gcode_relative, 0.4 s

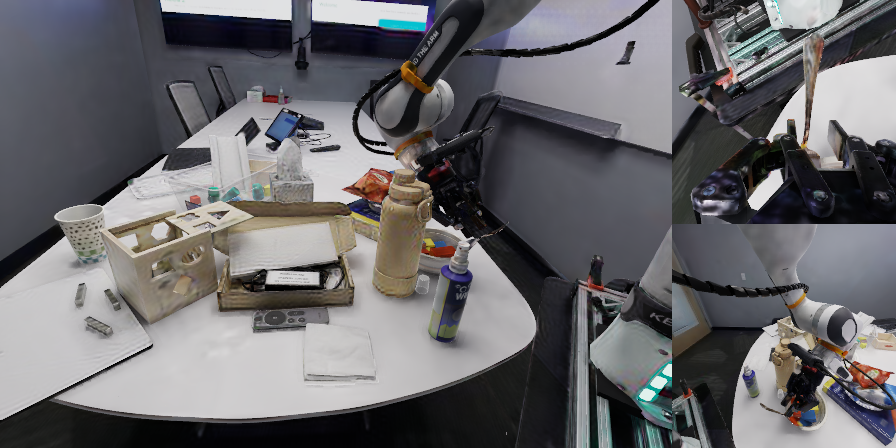R 302 -141 130, -77 12 -63, 39 87 -31, 33. Camera 195 554 443, 50 -74 -45, -82 -57 5

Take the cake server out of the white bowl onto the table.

G91 G1 X-7.2 Y1.5 Z-4.5 A0.0 B0.0 C0.0 S32.1
